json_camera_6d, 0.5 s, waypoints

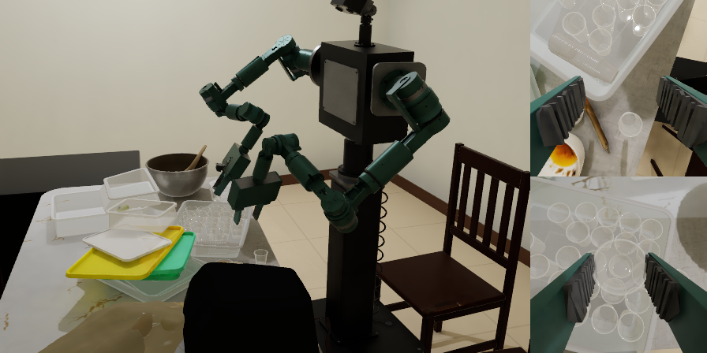R -169 45 2063, -55 81 20, -18 -35 92, 41. L -59 128 1823, -23 72 66, 85 -18 49, 62. Camera 888, 0 -94 -34
{"right": {"position": [-0.169, 0.045, 2.063], "rotation": [-0.815, -0.471, -0.338, -0.182, -0.345, 0.921], "gripper": 0.041}, "left": {"position": [-0.059, 0.128, 1.823], "rotation": [-0.469, -0.675, 0.569, 0.852, -0.175, 0.494], "gripper": 0.062}}

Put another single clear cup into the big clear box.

{"right": {"position": [-0.230, 0.135, 1.911], "rotation": [-0.758, -0.408, -0.510, -0.401, -0.326, 0.856], "gripper": 0.040}, "left": {"position": [-0.012, 0.189, 1.805], "rotation": [-0.647, -0.573, 0.503, 0.717, -0.232, 0.657], "gripper": 0.062}}
